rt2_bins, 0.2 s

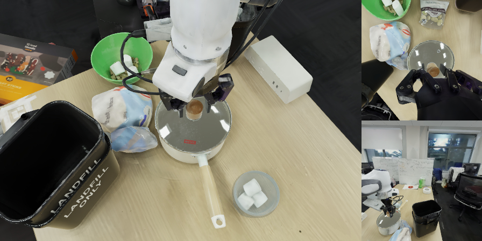R 578 -118 111, 0 -1 -100, 7 100 -1, 55. Camera 848 -225 632, -43 12 -89, 27 96 0

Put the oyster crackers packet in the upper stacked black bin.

0 128 128 128 128 128 128 96
